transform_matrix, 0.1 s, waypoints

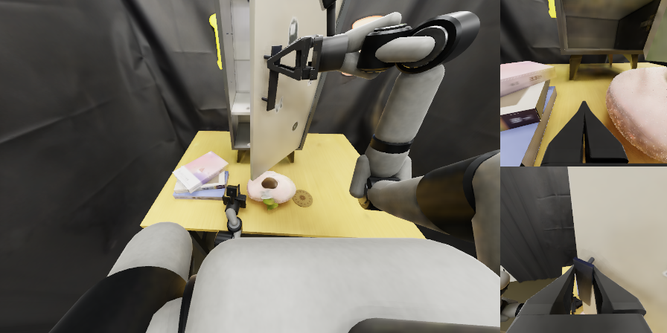R 448 10 544, 24 96 -14, 97 -24 -1, 28. L 473 118 58, 99 -17 0, -17 -99 0, 0. Base. Camera 63 61 597, 71 1 -70, 0 -100 -1
right matrix: 0.045 0.971 0.235 0.448 0.134 -0.239 0.962 0.010 0.990 -0.012 -0.141 0.544; gripper: 0.028
left matrix: 0.002 -0.171 0.985 0.473 0.001 -0.985 -0.171 0.118 1.000 0.001 -0.002 0.058; gripper: 0.000
base: 0.000 0.000 0.000

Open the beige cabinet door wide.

right matrix: 0.034 0.983 0.182 0.418 0.125 -0.185 0.975 -0.040 0.992 -0.010 -0.130 0.544; gripper: 0.021
left matrix: 0.010 -0.175 0.985 0.473 -0.001 -0.985 -0.175 0.118 1.000 0.000 -0.010 0.058
base: 0.000 0.000 -0.001
